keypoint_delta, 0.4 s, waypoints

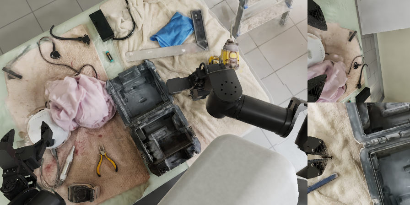R 150 1065 237, -9 100 -1, -22 -1 98, 5. L -402 907 104, -21 55 81, 97 -1 25, 92. Camera 1076, 0 98 19, 100 0 0

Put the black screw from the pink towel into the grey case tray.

R499466496500500505502500495
